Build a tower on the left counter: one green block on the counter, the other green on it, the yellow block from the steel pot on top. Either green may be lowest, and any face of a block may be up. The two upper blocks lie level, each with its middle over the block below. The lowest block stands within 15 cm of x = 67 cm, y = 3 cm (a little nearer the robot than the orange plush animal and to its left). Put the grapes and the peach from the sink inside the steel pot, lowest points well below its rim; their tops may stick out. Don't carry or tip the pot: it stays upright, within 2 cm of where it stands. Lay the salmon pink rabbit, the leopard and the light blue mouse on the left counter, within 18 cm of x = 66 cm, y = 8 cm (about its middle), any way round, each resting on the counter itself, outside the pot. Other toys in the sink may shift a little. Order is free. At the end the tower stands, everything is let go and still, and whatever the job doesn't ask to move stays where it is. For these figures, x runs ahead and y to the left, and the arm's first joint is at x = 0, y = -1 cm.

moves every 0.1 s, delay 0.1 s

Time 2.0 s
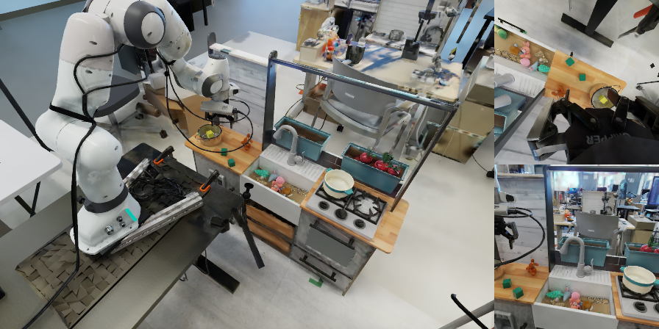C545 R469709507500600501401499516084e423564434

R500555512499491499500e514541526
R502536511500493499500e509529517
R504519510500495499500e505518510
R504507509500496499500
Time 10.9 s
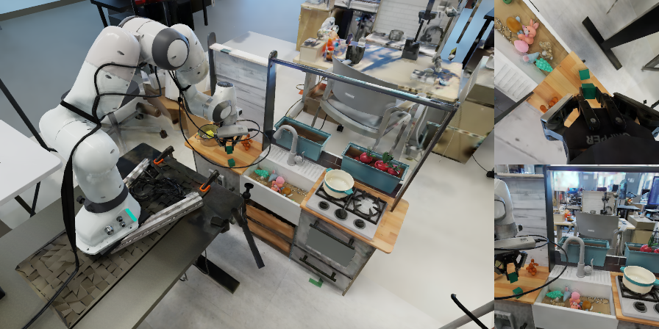C545 R477732496501600497403500474029e435579439

R501503491504486502490
R499505495504492501490
R499507497504495501490
R499508498504496501490
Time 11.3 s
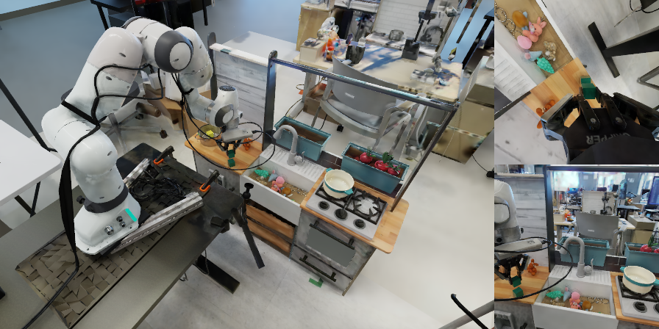C545 R479734492501600497407499463029e438579437

R500510498504496501490
R501511499504497501490
R500512500503497501490
R500512501503497501490
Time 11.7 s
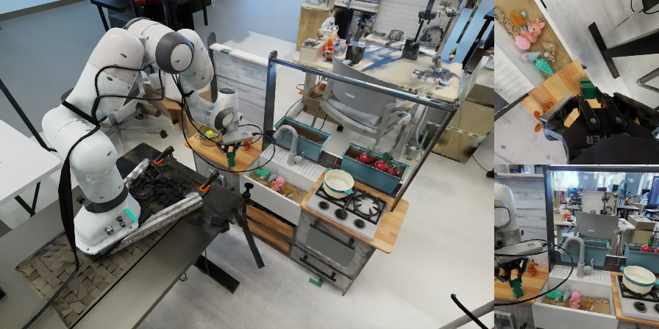C545 R479736490500600497408499462029e439579437

R500509502503497501490
R501507504504497501490
R502505505504497500490
R502503505504497500490
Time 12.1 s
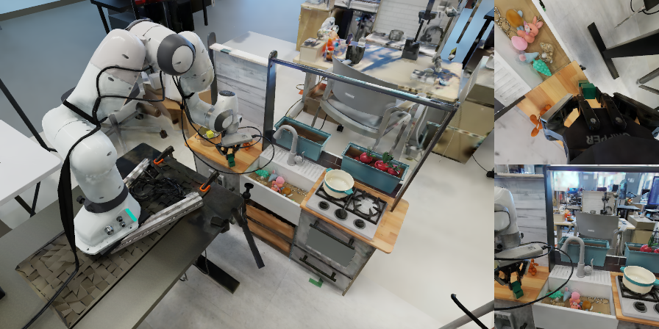C545 R478738489500600497408499462029e439581437

R502503505504498501490
R502503504503498501490
R501503504503498501490
R500502503
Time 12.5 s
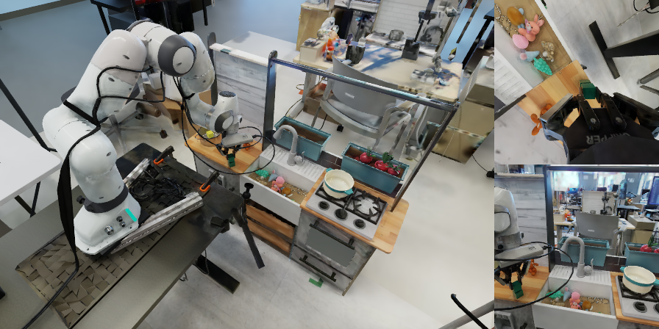C545 R479738489500600498408500460029e440581437

R499501503
R499500502
hold
hold
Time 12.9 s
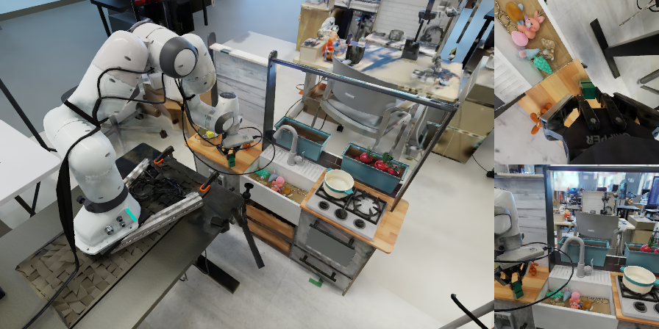C545 R479739490500600500409500459029e441581436

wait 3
R501502501
R501504502
R501504501500501500520
R501504501500501500520
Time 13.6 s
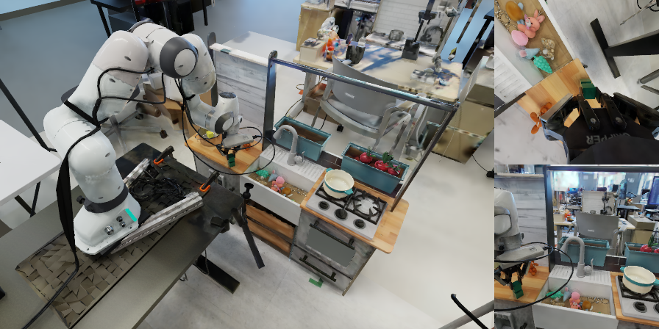C545 R479739490500600500409500459029e441582436

R501504501500501500520
R501503501500501500514
R501502501500501500506
R501502501
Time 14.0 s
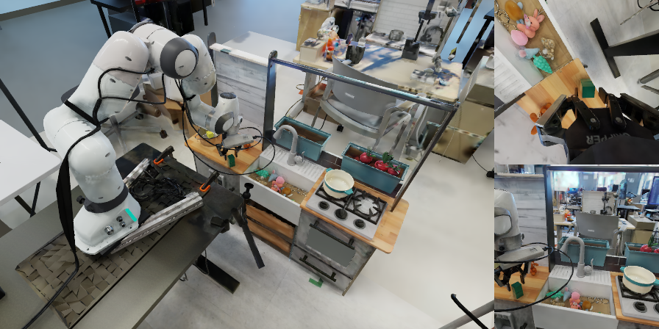C545 R479739490500600500409500459049e441582436

hold
hold
hold
hold
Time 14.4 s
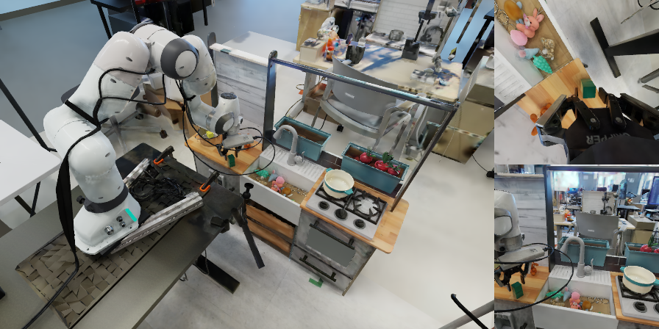C545 R479740491500600500408500460049e441582436

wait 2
R496486504
R493473508
R485468519501499500500
R478465528502498501500
R472466531502497502500
R476474521
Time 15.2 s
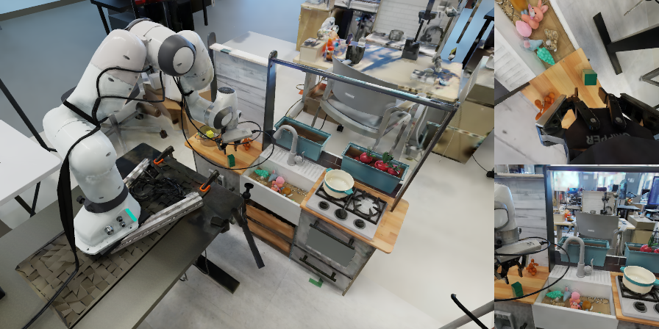C545 R478735497500600503409502458049e439580437

R476480521501498502488
R476485524501499501488
R474487530502498502490
R478488526
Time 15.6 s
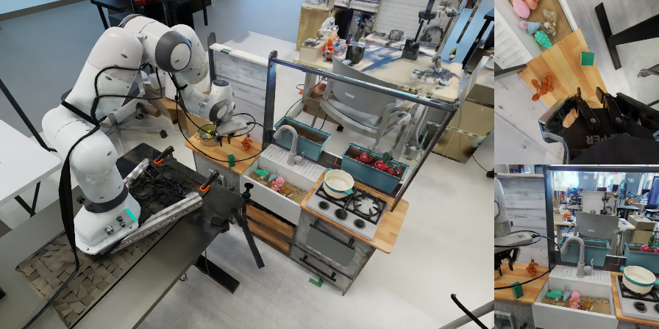C545 R470730507499600508411503455037e436578438

R478490529502499501500
R478492531502499501500
R475494536503499502500
R479497530502499502500
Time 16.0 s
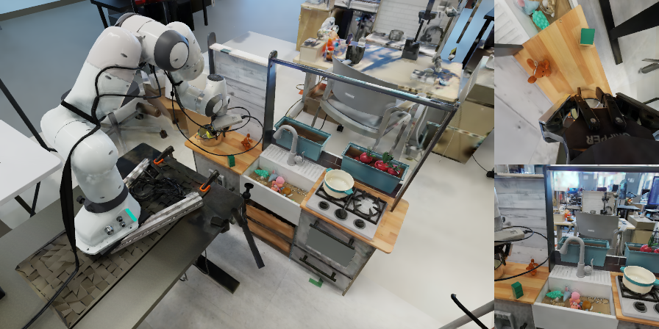C545 R464727517498599512412504452037e434578440

R479499532503499502500
R479501534503499502500
R477501537503499501500
R480501533503499501500
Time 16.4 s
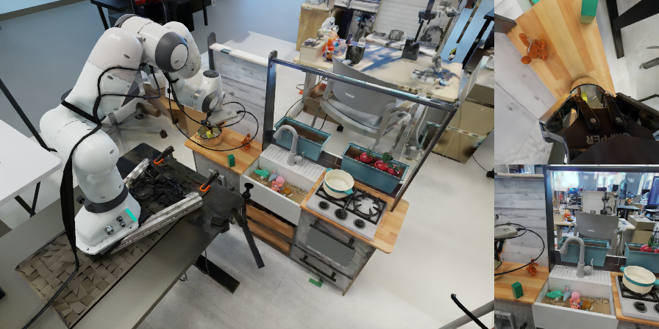C545 R457726527496599516414505449037e432580442

R482503530503499501500
R485505526
R489506523502500501500
R490507520
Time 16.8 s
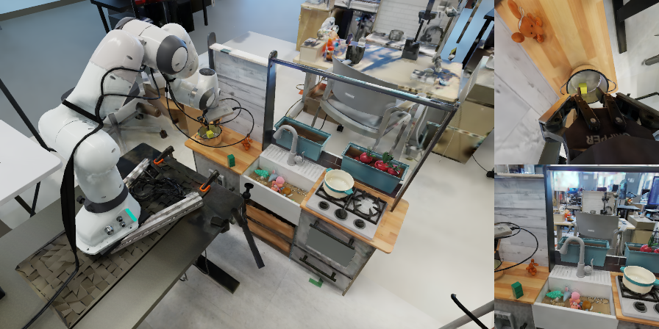C545 R452726535495598519415506447037e431583445

R491506517502500501500
R492505515
R493503513
R494502513
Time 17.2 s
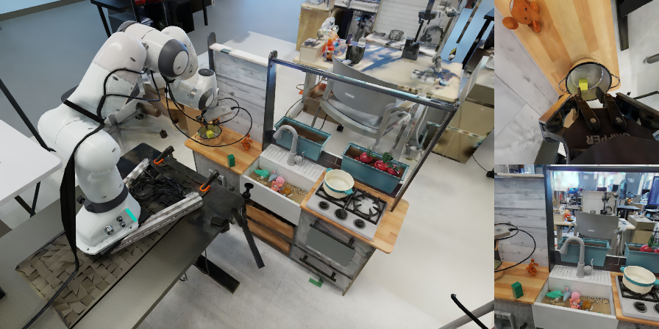C545 R450728539494598520416506447037e431586447

R494502513501501500500
R493502512
R494502510
R496501507
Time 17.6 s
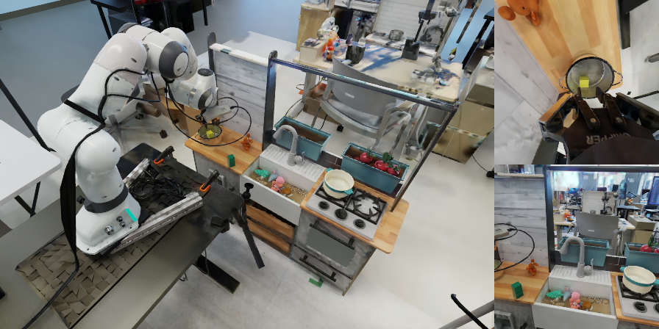C545 R448729542494598521416507446037e430588448

R498501505
R499500503
R499500503
R498499502
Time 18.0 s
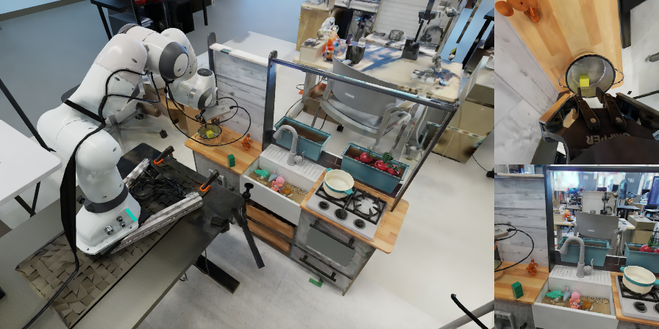C545 R448729543494598521416507446037e430588448

R498500502
R498500501
hold
hold
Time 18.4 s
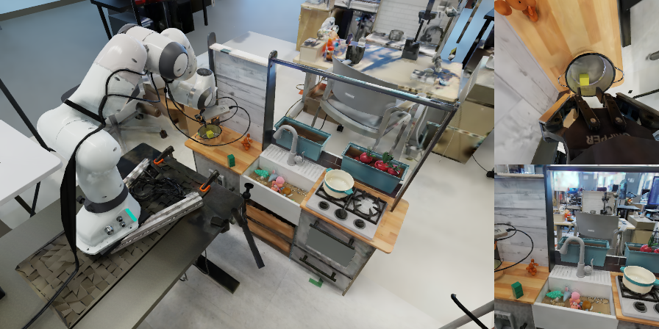C545 R447729543494597521415506447037e430589449

hold
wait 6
R502513500499497499500
R503523501499496499500
R503529503498495499500
